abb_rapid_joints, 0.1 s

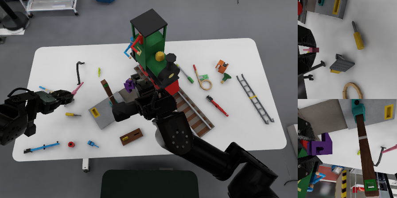R joints -31 -17 56 -111 68 38 63, 520 53 170, 67 35 -66, 62 23 75, 28. L joints -23 70 -36 -99 -122 -34 14, 511 345 79, 57 -36 -74, 53 85 -1, 11. Camera 161 -12 856, 39 1 -92, 0 -100 -1
T_ROB_R: MoveAbsJ [-30.9,-17.5,55.9,-111.4,68.3,38.3,62.5], vmax, fine, tool0;
T_ROB_R: g_MoveTo 27.8;
T_ROB_L: MoveAbsJ [-23.2,70.2,-35.7,-98.7,-122.2,-33.6,13.9], vmax, fine, tool0;
T_ROB_L: g_MoveTo 10.6;

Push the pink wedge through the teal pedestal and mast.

T_ROB_R: MoveAbsJ [-31.4,-14.9,61.1,-104.9,73.9,39.6,60.8], vmax, fine, tool0;
T_ROB_R: g_MoveTo 0.0;
T_ROB_L: MoveAbsJ [-18.7,74.1,-36.6,-103.5,-122.8,-28.1,15.2], vmax, fine, tool0;
T_ROB_L: g_MoveTo 0.0;
